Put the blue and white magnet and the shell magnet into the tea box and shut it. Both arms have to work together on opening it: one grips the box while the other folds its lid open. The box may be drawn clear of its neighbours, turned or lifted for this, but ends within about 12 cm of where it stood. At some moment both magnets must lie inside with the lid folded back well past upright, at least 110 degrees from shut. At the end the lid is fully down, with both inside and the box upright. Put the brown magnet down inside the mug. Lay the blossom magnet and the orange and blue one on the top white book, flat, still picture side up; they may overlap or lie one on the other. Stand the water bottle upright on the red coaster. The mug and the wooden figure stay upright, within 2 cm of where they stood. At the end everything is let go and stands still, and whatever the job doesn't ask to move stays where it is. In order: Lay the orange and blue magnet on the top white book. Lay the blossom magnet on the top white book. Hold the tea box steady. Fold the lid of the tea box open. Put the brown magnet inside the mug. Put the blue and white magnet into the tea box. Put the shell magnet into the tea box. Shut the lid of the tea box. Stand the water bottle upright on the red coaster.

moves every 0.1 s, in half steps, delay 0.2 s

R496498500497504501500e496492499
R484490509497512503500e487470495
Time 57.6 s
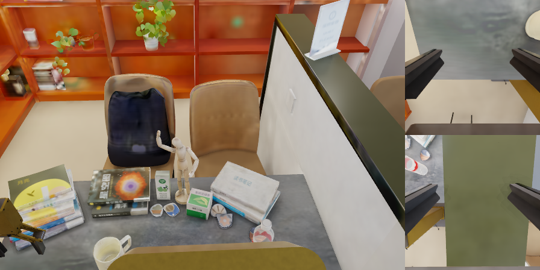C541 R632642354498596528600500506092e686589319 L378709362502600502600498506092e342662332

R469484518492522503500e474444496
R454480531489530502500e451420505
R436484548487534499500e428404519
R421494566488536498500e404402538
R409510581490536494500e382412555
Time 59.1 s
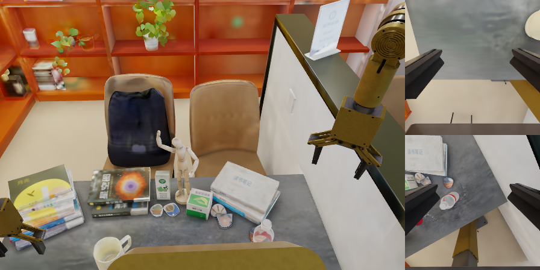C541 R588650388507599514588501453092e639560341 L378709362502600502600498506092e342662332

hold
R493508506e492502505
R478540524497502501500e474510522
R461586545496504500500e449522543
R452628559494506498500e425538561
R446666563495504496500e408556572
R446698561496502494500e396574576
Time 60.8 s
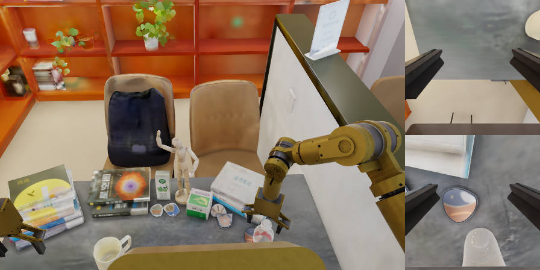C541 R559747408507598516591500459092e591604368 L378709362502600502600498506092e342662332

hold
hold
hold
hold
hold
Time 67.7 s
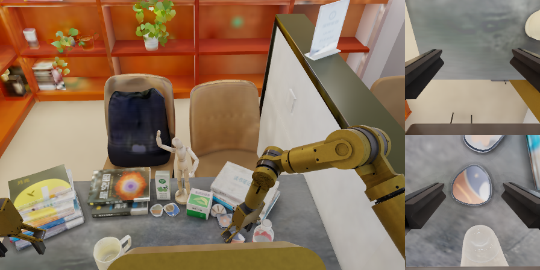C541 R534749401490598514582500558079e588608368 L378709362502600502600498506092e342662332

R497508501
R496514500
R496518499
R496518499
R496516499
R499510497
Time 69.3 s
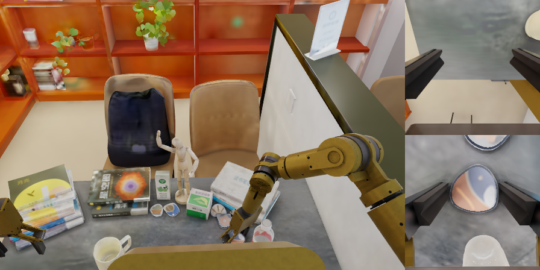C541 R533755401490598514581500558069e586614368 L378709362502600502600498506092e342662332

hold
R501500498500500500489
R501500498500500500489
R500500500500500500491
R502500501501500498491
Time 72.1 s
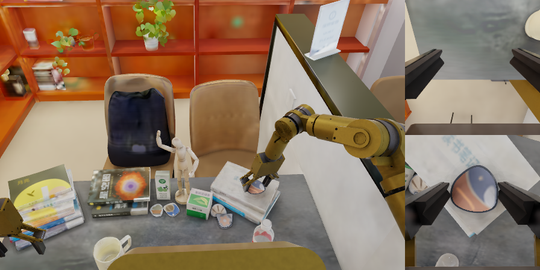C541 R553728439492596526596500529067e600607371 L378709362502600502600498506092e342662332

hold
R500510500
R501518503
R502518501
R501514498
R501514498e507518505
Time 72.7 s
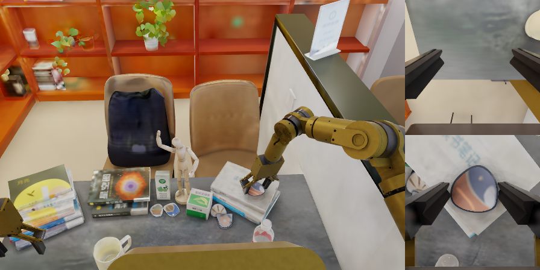C541 R553731439493597525596500529067e600608371 L378709362502600502600498506092e342662332

R500514500e507520505
R496508499497500501514
R501502498498500499512
R500500500500500500509
hold
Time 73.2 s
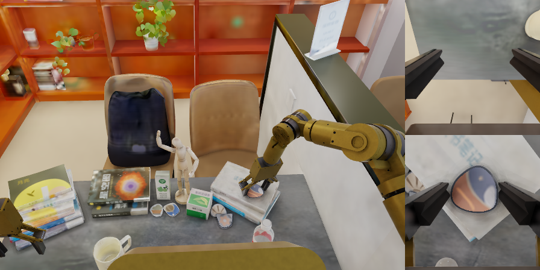C541 R552733439493597525595499530073e601612372 L378709362502600502600498506092e342662332

hold
hold
R502488501
R502476501
R499476502
R499476502
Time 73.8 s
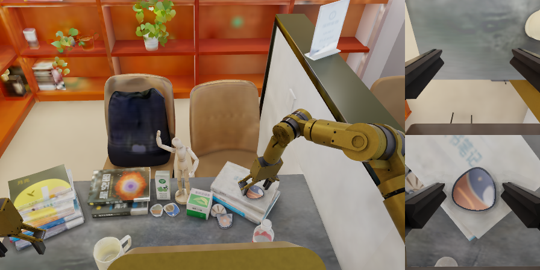C541 R552732439493597525595499530078e601611372 L378709362502600502600498506092e342662332

R500474500
R499476502
R499480502500500500495
R499482502500500500495
R499488502
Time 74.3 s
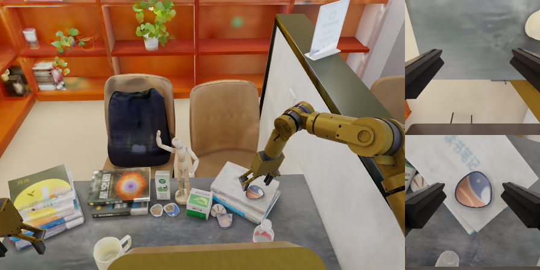C541 R553726439493597524595499530077e601607371 L378709362502600502600498506092e342662332

R499496502
R498498499
hold
R496502499e498496499
R490504494503502499500e490496498
R482508486506504496500e476492495
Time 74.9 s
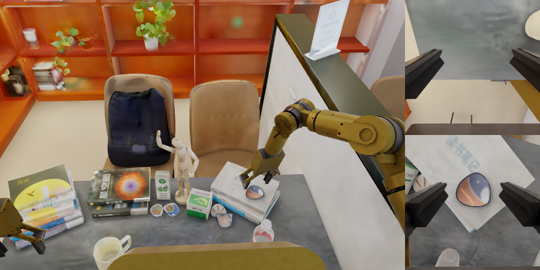C541 R552724439493597524596500529073e600605371 L378709362502600502600498506092e342662332

R469510480507504494500e462490492
R463512475509504493500e451492488
R455514472511502494500e446490485
R450514468511500494500e441490481
R449514465513500494500e438492478
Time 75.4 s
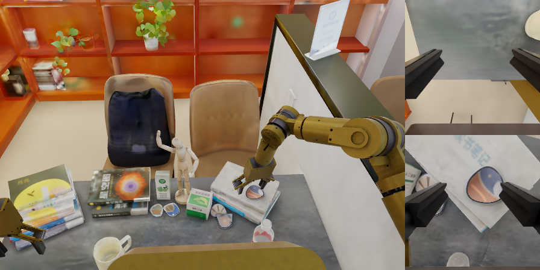C541 R546727435498595531597494523073e593603369 L378709362502600502600498506092e342662332

R447516460514500497500e438492476
R449516461513498499500e442494473
R452514462511496498500e445494475
R459512463511498500500e452496475
R464510467508496501500e461496479
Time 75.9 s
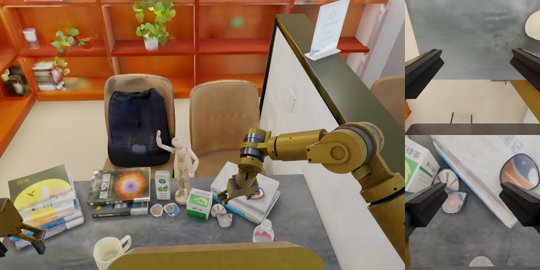C541 R532731425502590543597489520073e578601363 L378709362502600502600498506092e342662332

R471508474504496500500e470498482
R484506485e483500489
R494502493e493498495
hold
hold
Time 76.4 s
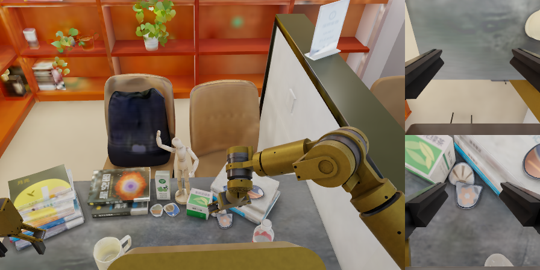C541 R526733420500588547597488521073e571602359 L378709362502600502600498506092e342662332

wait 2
R498518506502504505500e499512504
R497558514505516515500e496548509
R498590510504524519500e495576513
R501580498499518513500e495566509
R503540493498506506500e499530504
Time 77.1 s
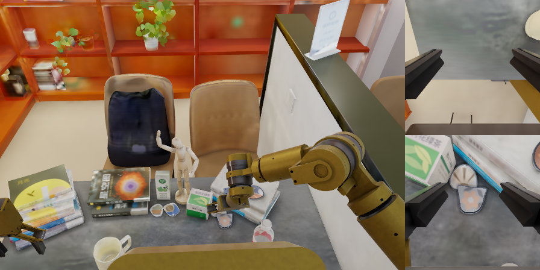C541 R525742423497586550600498510073e570606360 L378709362502600502600498506092e342662332

R501512496
hold
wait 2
R501508503
R501516503
R501518503
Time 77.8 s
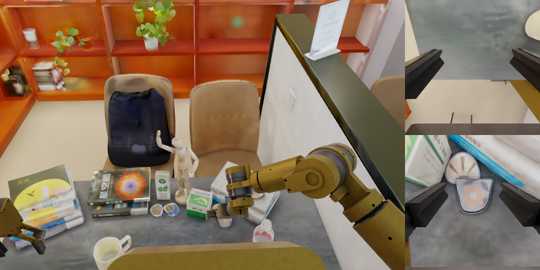C541 R525748422496587550600500507073e570614361 L378709362502600502600498506092e342662332

R501518503e515530512
R501516503e518530514
R501514498
R501512498
R501510498
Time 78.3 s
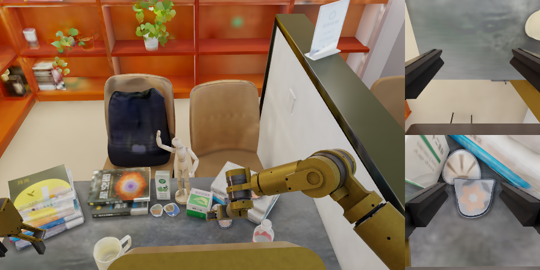C541 R525752423496586550600500508073e572619362 L378709362502600502600498506092e342662332

R501510498
R500508500e496510499
R500508500
R500506500501500498486
R501502498501500498486
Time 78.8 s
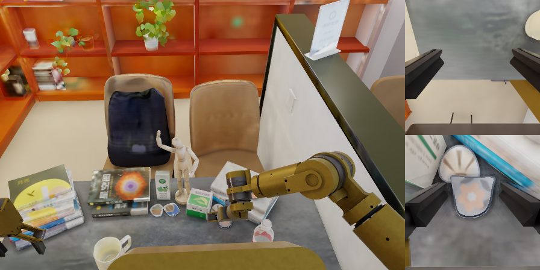C541 R526754423496587550600500507073e572620363 L378709362502600502600498506092e342662332

R498498499500500500491
R493500495
R491500496
R497500497
hold
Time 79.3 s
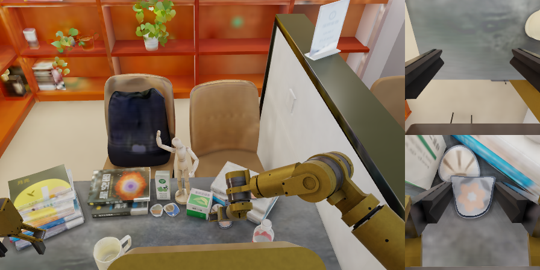C541 R525754423497587550600500506060e570620362 L378709362502600502600498506092e342662332

R500500500500500500488
R500500500500500500488
R500500500500500500491
R500500500500500500492
R500500500500500500492
R500500500500500500493
R500488500
R500476500
R499476502
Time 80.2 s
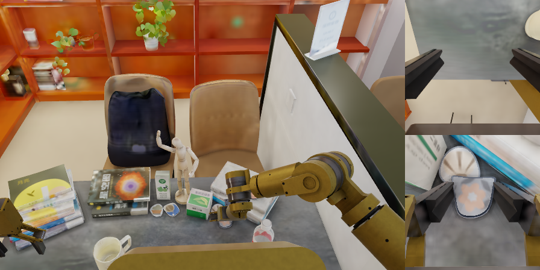C541 R525753423497586550600500507056e571619362 L378709362502600502600498506092e342662332

R499486504e513498509
R499496502e513506509
hold
hold
hold
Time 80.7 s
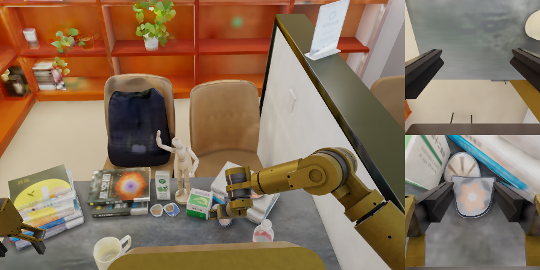C541 R525750423496586550600500507056e573615363 L378709362502600502600498506092e342662332

hold
R503474499497502501490e507476503
R502414494494506504490e528426506
R499364491493506508490e545388505
R495380492495504509490e541404499
R497438503e520454497
R500482506
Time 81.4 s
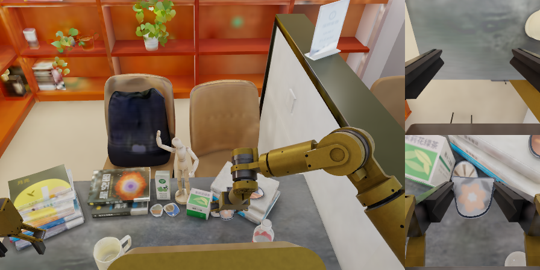C541 R525733420495589546600504504056e577604364 L378709362502600502600498506092e342662332

R499498502
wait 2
R500500506e502502501
R501500526500498500490e506512507
R501500552501496498490e511524511
R508500574503496499490e516536515
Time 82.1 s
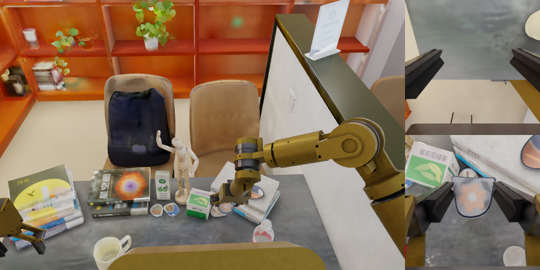C541 R525728421494589545600505504056e580600364 L378709362502600502600498506092e342662332

R516502587503496499490e520542516
R526502594503496497490e520544516
R531500591505496498490e520544514
R534500579505496498490e521538512
R531500564505498498490e516530508
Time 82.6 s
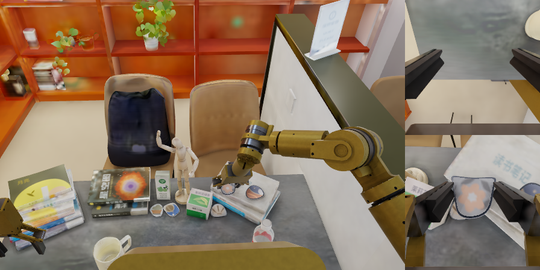C541 R528727443493588548599502511056e584609367 L378709362502600502600498506092e342662332

R522500538e509520505
R509502514e506508502
hold
hold
hold
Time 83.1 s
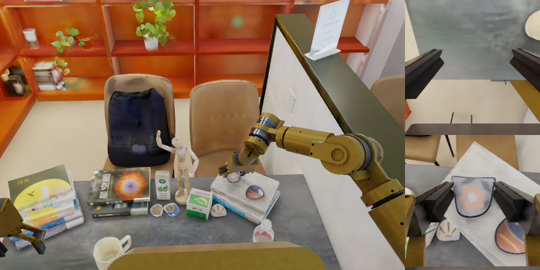C541 R533726454494586550599500512056e587615369 L378709362502600502600498506092e342662332

hold
R500512500
R500522500
R501518498
R501512498
R498510499
R500512500
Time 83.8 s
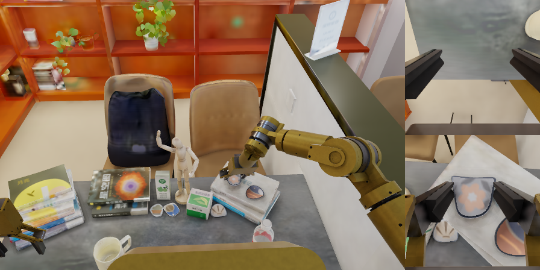C541 R534730454494587550599500512056e587617369 L378709362502600502600498506092e342662332

R500512500
R500508500500498500514
R500504500500498500512
R501502498500500500509
hold
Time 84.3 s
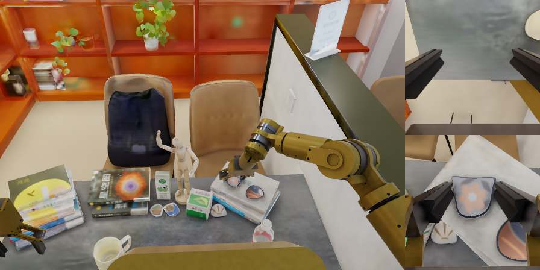C541 R534732455494586550599500513066e587619369 L378709362502600502600498506092e342662332

hold
hold
R500488500
R500474500
R499474502
R499476502
